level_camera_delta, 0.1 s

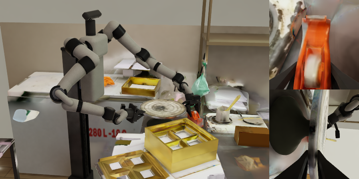R 51 750 1652, 80 23 55, 20 -97 12, 14. L 375 809 1757, 21 80 -56, -96 5 -28, 48. Camera 865, 0 34 94, 100 0 0

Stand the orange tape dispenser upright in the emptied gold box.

R500500500500500500486 L507487498499501498460
